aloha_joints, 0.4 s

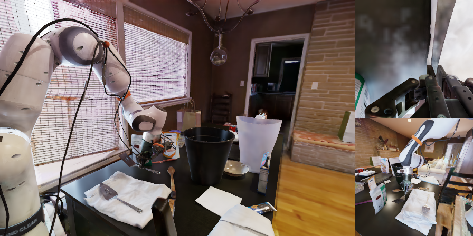R joints -2 20 11 -128 24 139 -116, 499 136 98, -14 30 -94, -96 -29 5, 11. Camera 19 -610 556, 69 69 -21, 71 -71 1
[-0.030, 0.344, 0.187, -2.232, 0.410, 2.420, -2.024, 0.12]

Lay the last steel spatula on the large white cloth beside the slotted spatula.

[-0.108, 0.200, 0.195, -2.429, 0.494, 2.481, -2.178, 0.00]
